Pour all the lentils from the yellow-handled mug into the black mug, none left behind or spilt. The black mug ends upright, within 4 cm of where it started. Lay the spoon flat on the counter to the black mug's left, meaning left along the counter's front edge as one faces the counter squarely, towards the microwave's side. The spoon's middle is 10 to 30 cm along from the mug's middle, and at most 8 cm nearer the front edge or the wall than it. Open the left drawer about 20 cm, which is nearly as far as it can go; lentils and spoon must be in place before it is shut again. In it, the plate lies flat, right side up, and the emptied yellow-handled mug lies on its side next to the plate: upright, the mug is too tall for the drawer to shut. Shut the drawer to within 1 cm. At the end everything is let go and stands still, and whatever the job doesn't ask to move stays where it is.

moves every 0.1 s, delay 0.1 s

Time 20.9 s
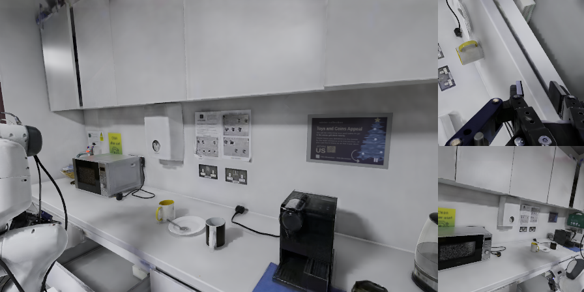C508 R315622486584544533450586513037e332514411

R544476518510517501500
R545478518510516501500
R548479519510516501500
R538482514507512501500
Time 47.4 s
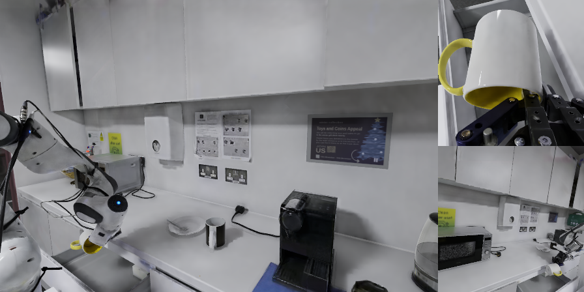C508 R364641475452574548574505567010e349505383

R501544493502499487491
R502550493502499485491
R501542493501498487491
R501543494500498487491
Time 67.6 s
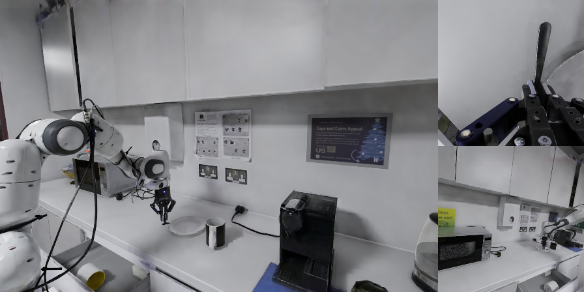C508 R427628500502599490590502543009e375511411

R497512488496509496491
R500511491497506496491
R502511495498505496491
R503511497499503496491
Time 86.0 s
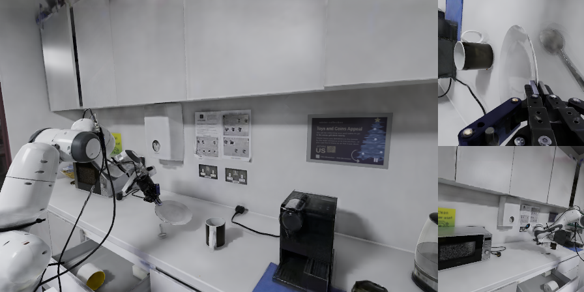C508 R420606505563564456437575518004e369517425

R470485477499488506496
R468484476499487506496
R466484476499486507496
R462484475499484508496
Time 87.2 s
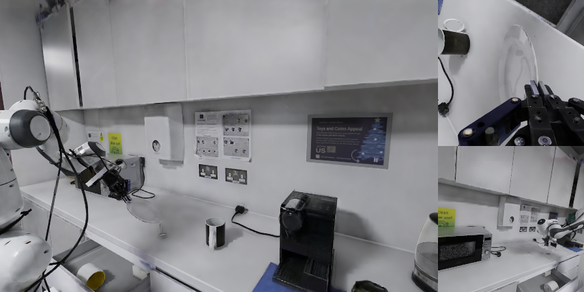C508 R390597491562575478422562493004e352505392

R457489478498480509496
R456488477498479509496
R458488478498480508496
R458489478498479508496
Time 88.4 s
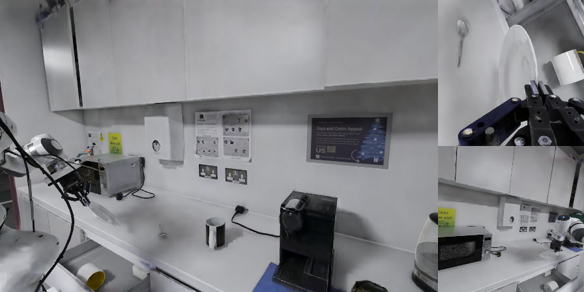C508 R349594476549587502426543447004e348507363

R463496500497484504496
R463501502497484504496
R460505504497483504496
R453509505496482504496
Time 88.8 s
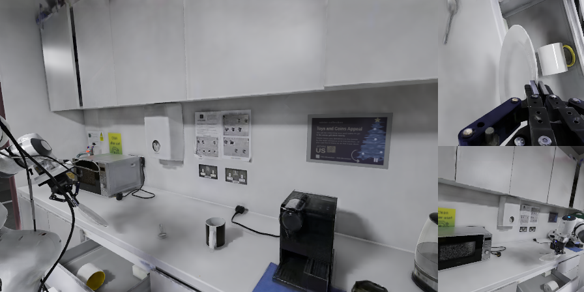C508 R339594475546589507433539437004e349507362

R460508505496485503496
R463517507496487503496
R465524510496488503496
R463532512496488504496
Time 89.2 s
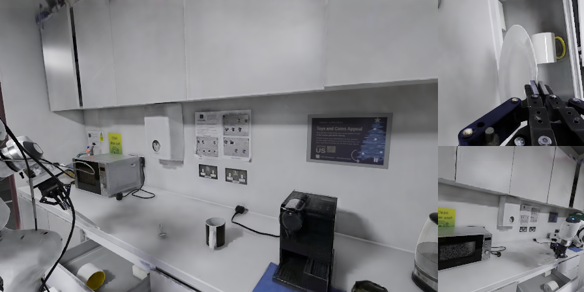C508 R329599476543590511440537429004e349507364

R469527511496490503496
R473531511496492503496
R477534512497494502496
R477539514498495501496
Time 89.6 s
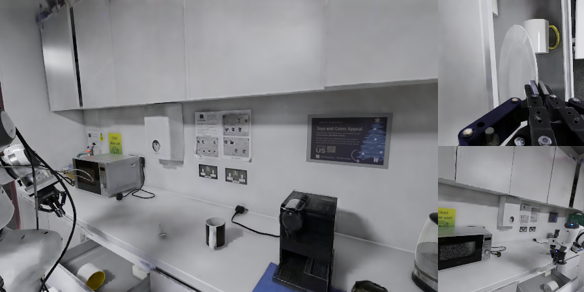C508 R321610478539591510445532423004e348505373

R481533512499496500496
R484536514500496500496
R486538516500497500496
R488542518
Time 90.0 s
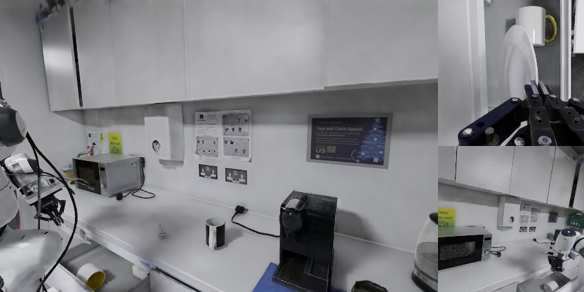C508 R318620479539592510447531421004e347505381

R490531515
R494533517501498499496
R498535520502498499496
R499534522503498499496
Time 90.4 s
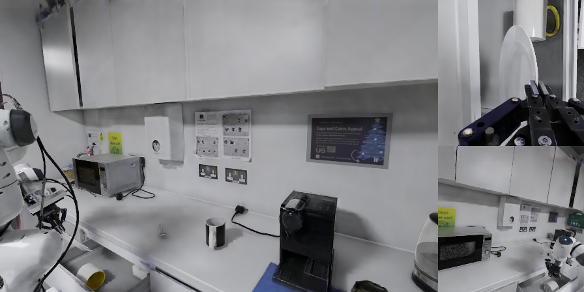C508 R317631482539591511448532421004e347506391

R502539523503499499496
R504542524503499499496
R503536522503499499496
R504534525504500498496
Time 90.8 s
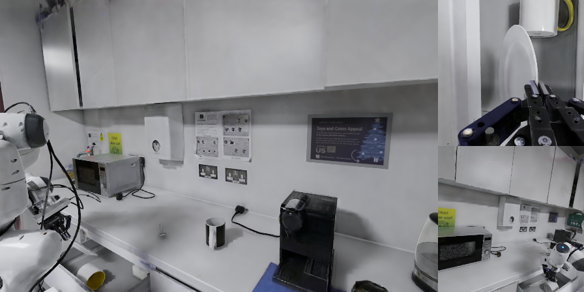C508 R320642486541590514449535422004e347508402

R506531529505500497496
R506530532506500497496
R506531533506500497496
R505532531506499497496
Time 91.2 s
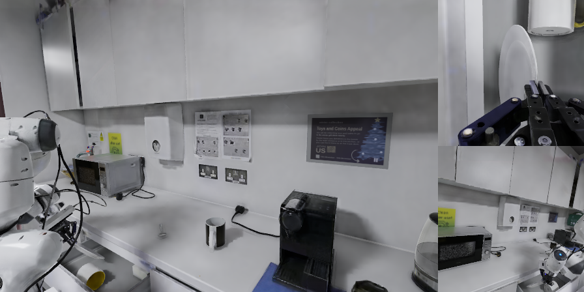C508 R324651492545588519450541424004e347511412

R504533530506499498496
R502534527506499498496
R501535525505500498496
R499537522504500498496
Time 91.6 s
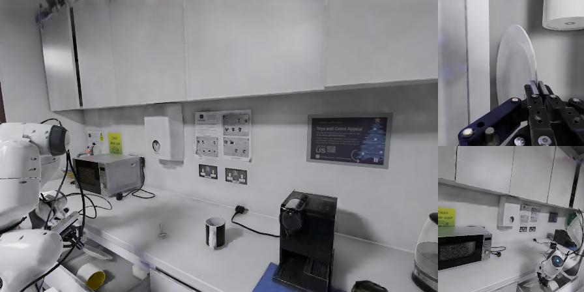C508 R328659499547584525452548427005e347516423

R499542518503499498496
R499546515
R499548512
R498543509
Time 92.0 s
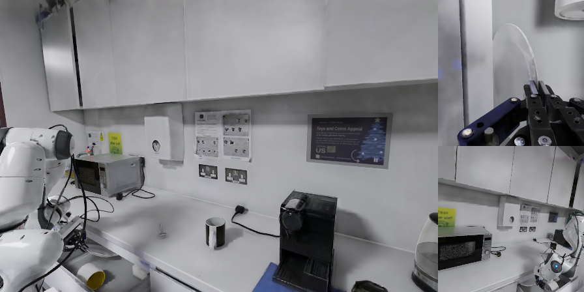C508 R329667503549583528453552429007e347520429

R498540509
R498536508
R498533507
R498530506
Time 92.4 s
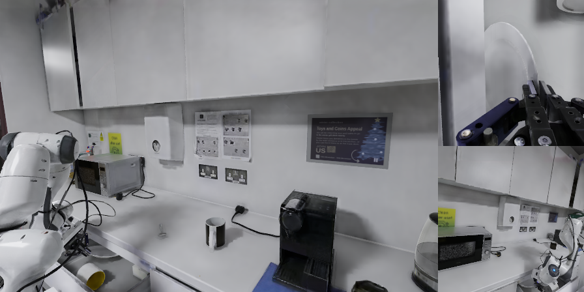C508 R330671504549582528453552429009e346524434

R497530504
R497530504497499501491
R497531503497499501491
R498532503497499502490
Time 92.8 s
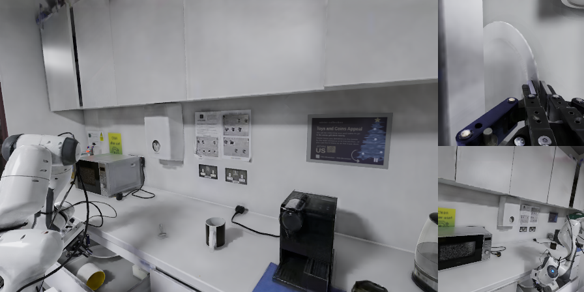C508 R331673506549582528453553429010e346526436

R498531502497499502490
R497529501497499502490
R496526500497499502490
R496524500497499502490
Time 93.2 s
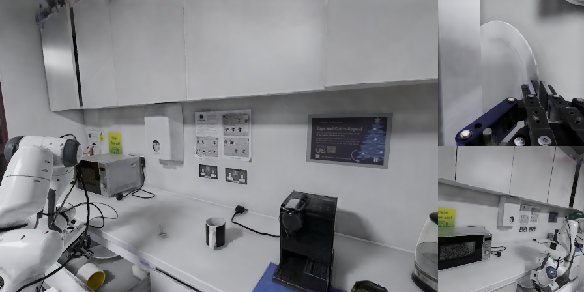C508 R331675506549582528453552429011e346527437

R495523499497499502490
R495523499497499502490
R495523499497499502490
R495523499497499502490
R495523499497499502490
R495523499497499502514
R495523499497499502500
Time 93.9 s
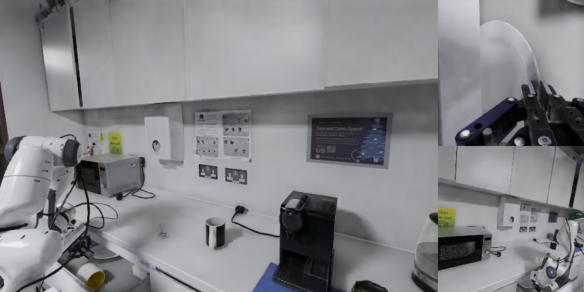C508 R331676506549582528453552429011e346528438

R495523499497499502500
R496521500497499501496
R498513504499499500489
R498504506500499499488
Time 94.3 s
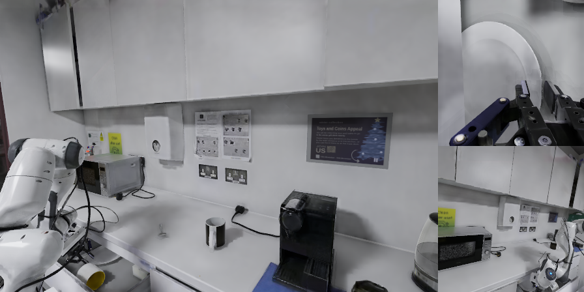C508 R331682505548584525452549427017e346530440

R498498505
R499494503
R501494500
R502495499
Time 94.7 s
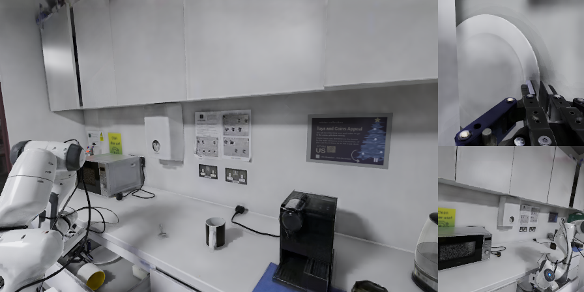C508 R329682507547584526452549427012e345532441

R504495499
R504495499
R504495498
R503495498
R503497498500500499507
R502499498500500499507
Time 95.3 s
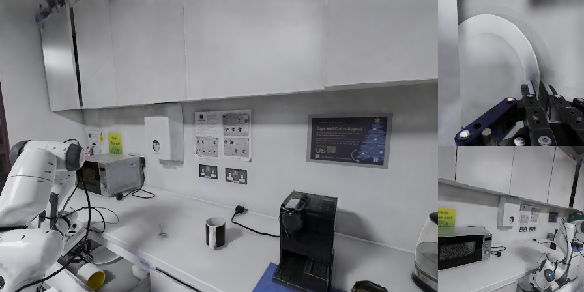C508 R330682507548584526452550427017e345531441

R501501497500500500511
R501503497500500500507
R495494494500500500505
R489484490
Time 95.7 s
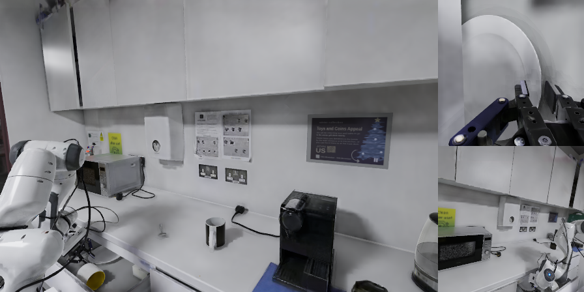C508 R330682507548584526453550427027e345530440

R485468484
R483455477
R483441469
R485431463
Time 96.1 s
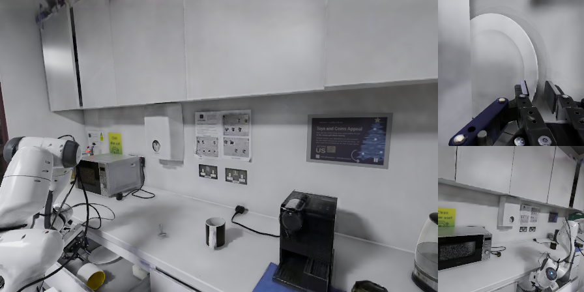C508 R324670503548584527453550428027e345523431

R486426458
R487425456
R486439455502500499500
R484454456504499498500
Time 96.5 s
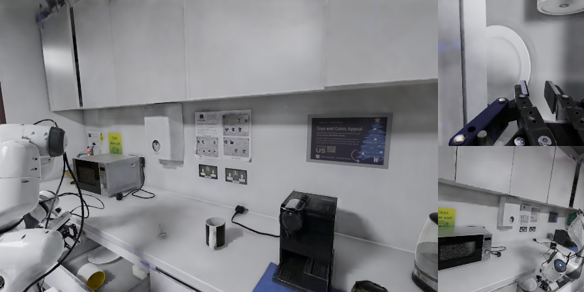C508 R318651495548583528453551428027e344514417

R482468455506499497500
R486481465504500498500
R483490466506501499500
R479496466508502499500
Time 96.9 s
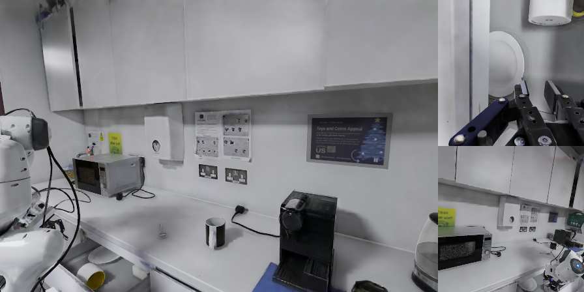C508 R313643484550580534458557429027e343509404

R473499462509502499500
R476499469508501499500
R475501471509501499500
R475504472511500499500
